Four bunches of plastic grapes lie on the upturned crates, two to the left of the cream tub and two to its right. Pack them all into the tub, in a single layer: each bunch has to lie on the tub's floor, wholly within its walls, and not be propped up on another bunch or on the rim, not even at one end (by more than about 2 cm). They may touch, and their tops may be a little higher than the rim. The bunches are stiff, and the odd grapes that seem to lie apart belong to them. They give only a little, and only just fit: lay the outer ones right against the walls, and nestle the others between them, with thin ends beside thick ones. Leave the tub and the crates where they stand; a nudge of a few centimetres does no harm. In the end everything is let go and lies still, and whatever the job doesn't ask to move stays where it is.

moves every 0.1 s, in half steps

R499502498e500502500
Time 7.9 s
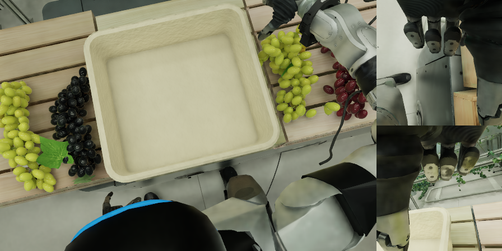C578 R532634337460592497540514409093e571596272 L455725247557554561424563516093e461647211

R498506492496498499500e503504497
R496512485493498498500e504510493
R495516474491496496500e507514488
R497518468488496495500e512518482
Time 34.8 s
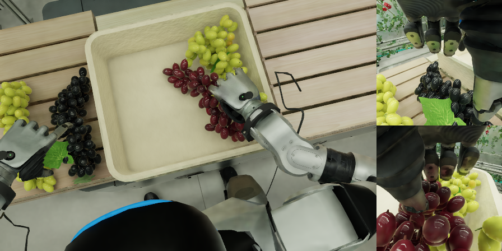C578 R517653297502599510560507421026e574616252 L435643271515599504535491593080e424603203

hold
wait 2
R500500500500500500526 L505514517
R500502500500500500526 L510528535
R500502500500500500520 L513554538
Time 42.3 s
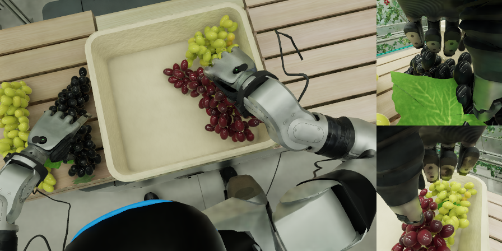C578 R515639300513599496560489421045e569613266 L438663281515599505535490593069e426621213

L500500500500498500460
L498500499500498500460
L498500501500498500460
L498500501500500500460
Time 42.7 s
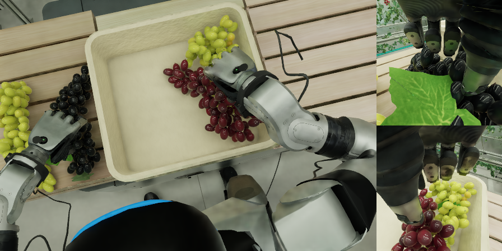C578 R515639300513599496560489421045e569613266 L438663281515599505535490593045e426621213

L498500501500500500460
L500500500500500500460
hold
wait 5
R517504529503486497511 L503478495501494496490
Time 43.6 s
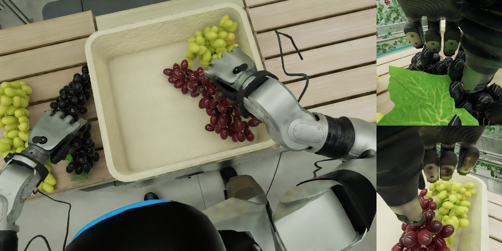C578 R516639301513599497561489421047e570612265 L438663281515599504535491593043e426620212

R533510555507474494511 L504456491500490494490
R564502579505456496530 L507416494499484490490
R579490586502444506527 L509388502499480490490
R589462564496440509525 L522368512497478488490
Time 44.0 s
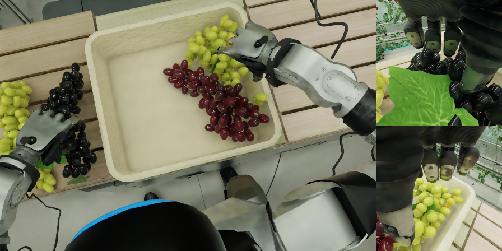C578 R528639314517598504578489439080e575601265 L439650279518598503525493596043e425615210

R588442539495440512515 L532362518495476489490
R576434509495450510507 L563378530497482488490
R564440492491460507500 L583402534499486488490
R546456480490472503500 L607454540497492490490
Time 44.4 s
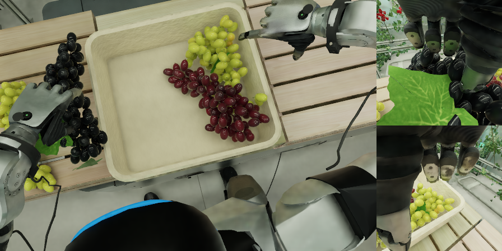C578 R539628318512599508593491465089e573592269 L451628286524597506517490598043e424613219

R538466481491480498500 L615498540494492493490
R527482486493492498500 L620522542494490495490
R514492492 L621524544496486499490
R505498496 L610522541497480503490
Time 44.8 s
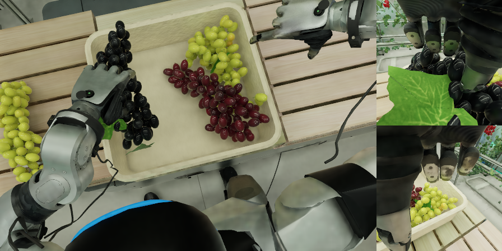C578 R543626315513599506595489472089e572589271 L472628292529596504514492599043e431618239

R500496500 L602522537500478506490
R501494502 L575524530501474510490
R501494502 L564520525506478513490
R501496502 L540520522508482512490
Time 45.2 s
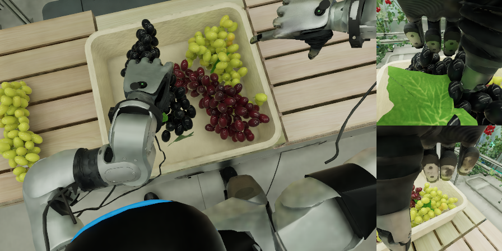C578 R543625315512599505595490471089e572589271 L490632297525597505503494600043e446617256

L530518518508488512490
L512510513507492509490
L505500509508496506490
L498494507509498504490
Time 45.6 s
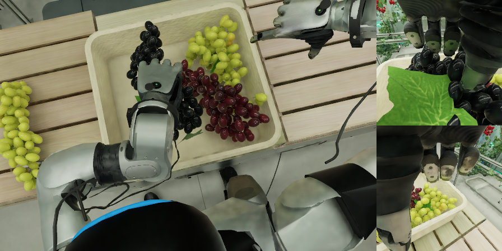C578 R543625315512599505595490471089e572589271 L493635298522597506499494600043e451617258

L500492508509500504490
L502492508507500504490
L502492506507500502490
L502492506507500502490
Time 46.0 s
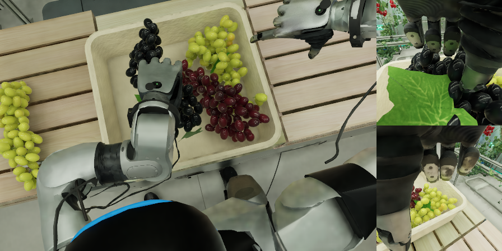C578 R543625315512599505595490471089e572589271 L493635299520598508498492600043e451617259

L501496502
hold
hold
hold
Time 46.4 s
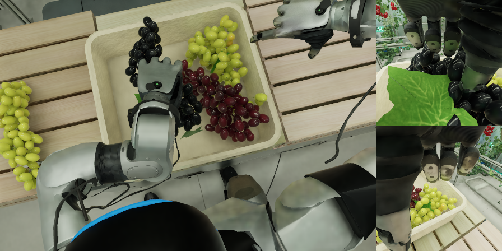C578 R543625315512599505595490471089e572589271 L493635299520598509498491600043e451617258

L502526499500496506490
L503556497497492511490
L501580498496488514490
L498590499496488514490
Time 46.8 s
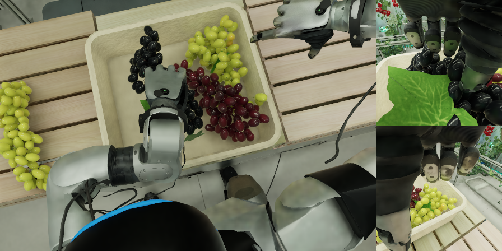C578 R543625315512599505595490471089e572589271 L494644298514599508495492600043e454621257

L500580500501490510490
L502566501502494506490e524558466
L507548502503496503490e522550469
L512534505
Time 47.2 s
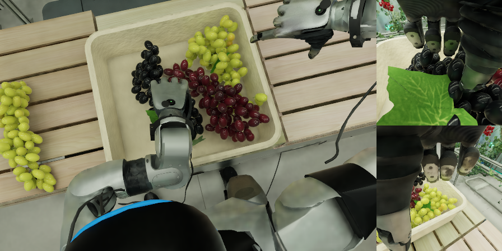C578 R543625315512599505595490471089e572589271 L495656298511599508491493599043e458630252

L515520508
L514520504
L510522499
L510520497
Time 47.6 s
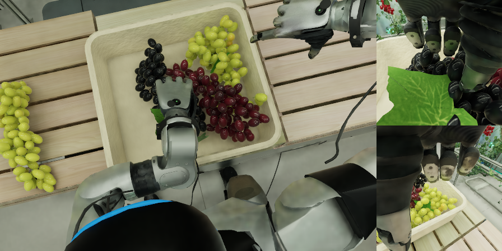C578 R543625315512599505595490471089e572589271 L496658299510599511491490599043e461633251

L507514496
L507510496e509512489
L507508494e508510491
L507504496
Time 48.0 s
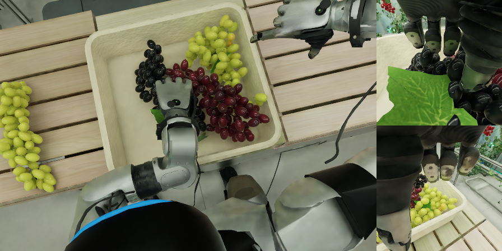C578 R543625315512599505595490471089e572589271 L496659299510599511490490599042e462634250

L509502495
L509502495
L507502494
L505502494
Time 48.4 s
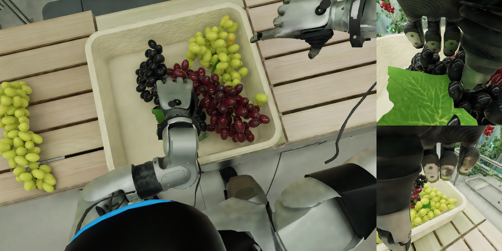C578 R543625315512599505595490471089e572589271 L497659299510599511490490599042e462634250

L505502496
L503502497
L501502498
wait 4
L499502498500498500526
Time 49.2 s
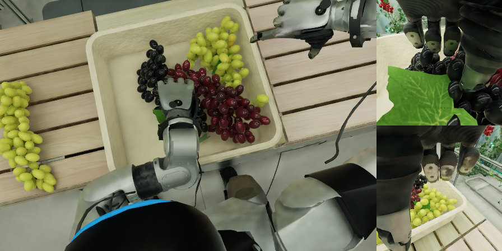C578 R543625315512599505595490471089e572589271 L497659299511599510491491599043e462634250

L499502498500498500526
L500502500500498500522
L497498503
L497500503
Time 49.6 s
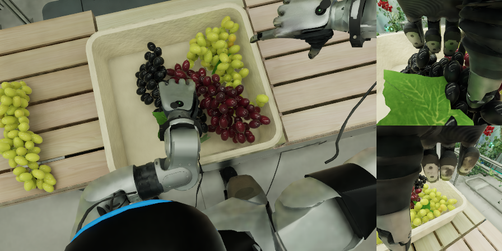C578 R543625315512599505595490471089e572589271 L498660299511599509491491599062e462634250

L497500503
L497500503
L498486501
L500474500
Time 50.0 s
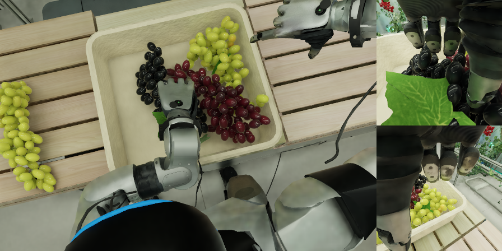C578 R543625315512599505595490471089e572589271 L497659299510599510491491599062e462633251

L500456500
L501448502
L498434509
L496428514
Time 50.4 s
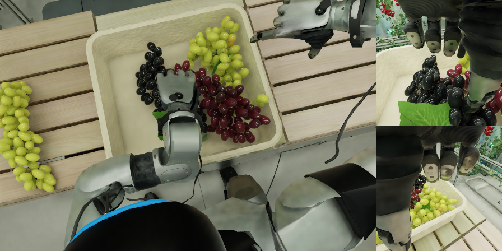C578 R543625315512599505595490471089e572589271 L497649300510599511491490599062e462628255

L496434522e500466523
L495446526e503474518
L495468520
L496486509
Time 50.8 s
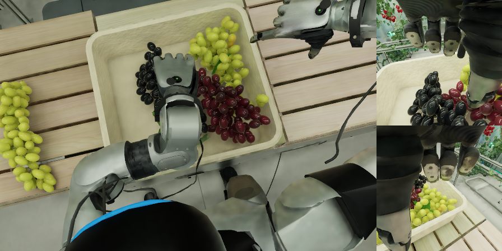C578 R543625315512599505595490471089e572589271 L497640304510599511491490599062e462623258

hold
hold
hold
L465500493499506502500
L429504485498514507500
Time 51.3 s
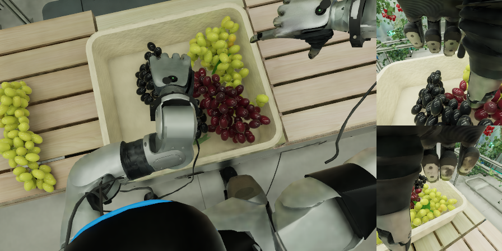C578 R543625315512599505595490471089e572589271 L492641303508599510492491599062e457623256

L391504469499520511510
L380502458498526513510
L367500451497524518512
L374496447499528519509
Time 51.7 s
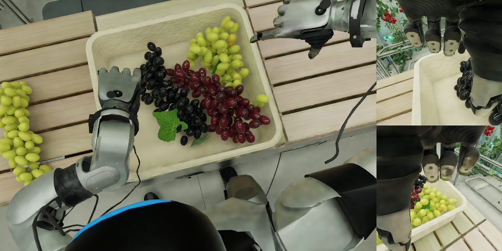C578 R543625315512599505595490471089e572589271 L467643296498600506503494600075e436621243

L372494447499524519512
L372494447500522521509
L380490451501524518510
L369492450502522520507
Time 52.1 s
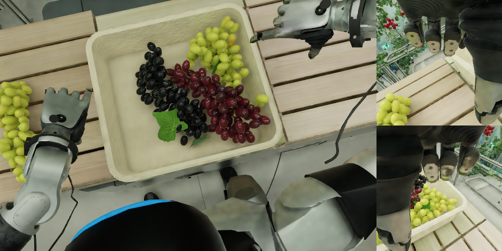C578 R543625315512599505595490471089e572589271 L442643286484598506515497599087e423609220

L372494452501522518505
L368496453501520518500
L368496453501518518500
L361498451502514520500
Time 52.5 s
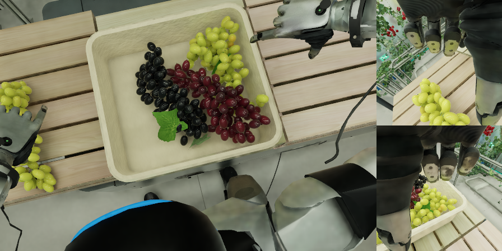C578 R543625315512599505595490471089e572589271 L419643278473596510528498596089e423596208

L381500455501510518500
L396502457501506516500
L419500465499504513500
L429498469499500511500
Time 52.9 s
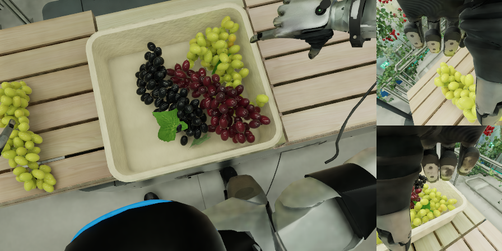C578 R543625315512599505595490471089e572589271 L404644272465593512534500594089e424594206

L455498480498498507500
L474496491
L486494496
L488492495
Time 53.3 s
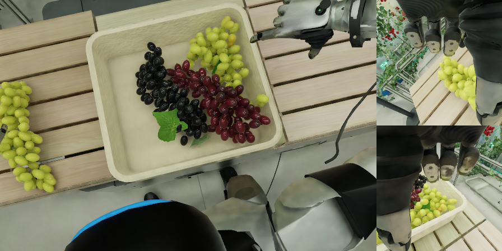C578 R543625315512599505595490471089e572589271 L401644271464593511535502594089e424594207

L488490495
L488490495
L491492496
L493494498
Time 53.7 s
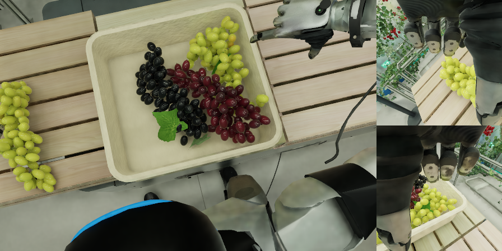C578 R543625315512599505595490471089e572589271 L400644270463592511534502594089e424594206

L496496499
hold
hold
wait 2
L505514517
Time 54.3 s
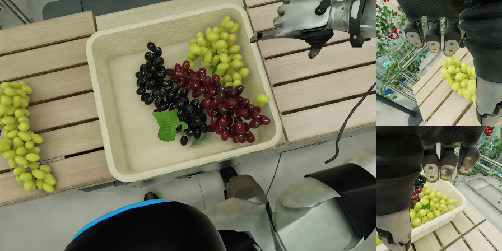C578 R543625315512599505595490471089e572589271 L400644270463592511533502594089e424595207

L510530535
L510546543
L505550540
L500554529
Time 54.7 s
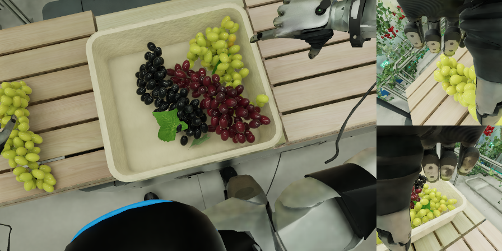C578 R543625315512599505595490471089e572589271 L402651277465593512533501594089e422601211

L499558519
L496550509
L499544504
L499534502
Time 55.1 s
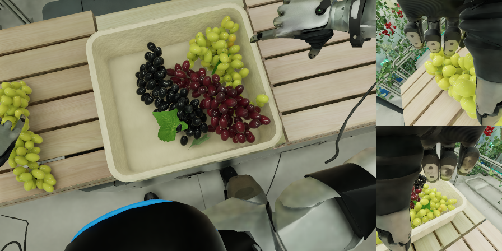C578 R543625315512599505595490471089e572589271 L402660279464593511532501595089e422607214

L501528502
L502522501
L504520501
L505514503
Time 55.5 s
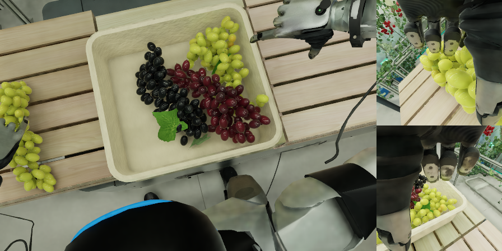C578 R543625315512599505595490471089e572589271 L402663279463592511532501595089e422609215

L505508503
L505506503
L505504503
L505504503
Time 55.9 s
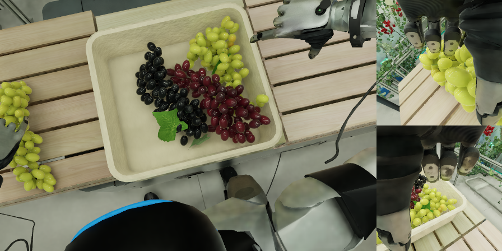C578 R543625315512599505595490471089e572589271 L402663279463592511532501595089e423609215

L507504502
L505502503
L503500503
hold
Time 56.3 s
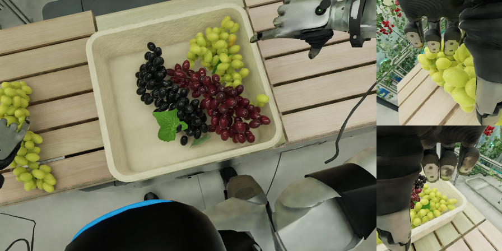C578 R543625315512599505595490471089e572589271 L402664279463592511533502594089e423609215

hold
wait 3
L502500499
L502500499502500501460
L500500500502500501460
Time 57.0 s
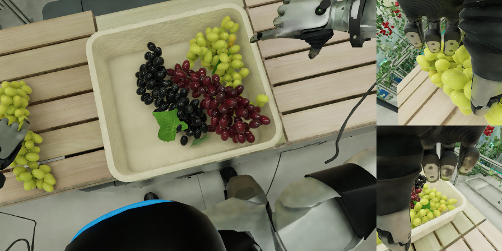C578 R543625315512599505595490471090e572589271 L402664279463592512533501594075e423609215

L498500499500498500460
L498500499500498500460
L499500498500500500460
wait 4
L502476501496502499490
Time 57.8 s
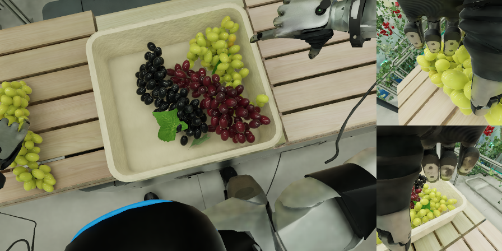C578 R543625315512599505595490471090e572589271 L402664279463592512533501594075e422608215

L508450506493506498490
L531412512495506497490
L554386520500506494490
L588380523505506494490
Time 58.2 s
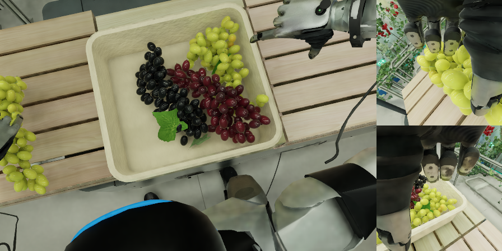C578 R543625315512599505595490471090e572589271 L406649280462592508534506594075e422602213

L610382527510504493490
L633406528514502492490
L647420533518500491490
L654448531518498491490
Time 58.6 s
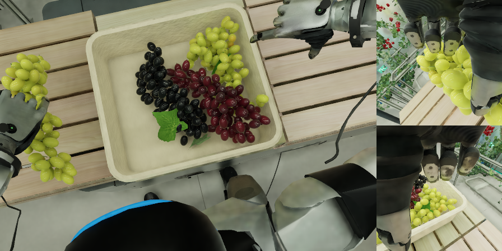C578 R543625315512599505595490471090e572589271 L428635284465593513535500594075e422599213

L659462531520498490490
L652476529517500493490
L642480530514500498490
L614484526506496505490e544574625
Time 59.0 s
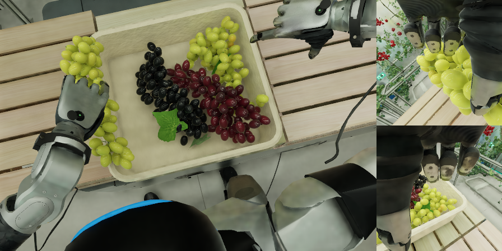C578 R543625315512599505595490471090e572589271 L456632289471593520536492593075e424610228

L587484521501492510490e556550615
L561482518499492513490
L540480516500492515490
L522486510501494510490
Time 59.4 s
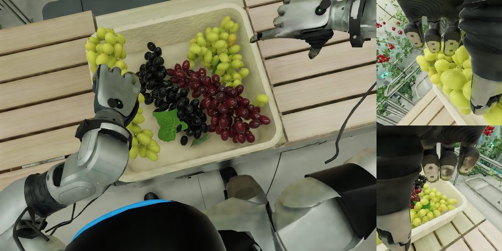C578 R543625315512599505595490471090e572589271 L466630292464592517532495595075e432616244

L512490505502498506490
L505494503
L507490504504504501490
L507490504506504500490
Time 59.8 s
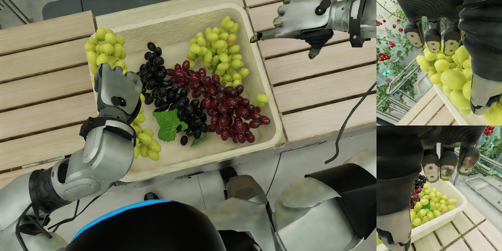C578 R543625315512599505595490471090e572589271 L466630292463592515530497595075e433616245

L507490504506504500490
L507492502
L505494503
L504496501
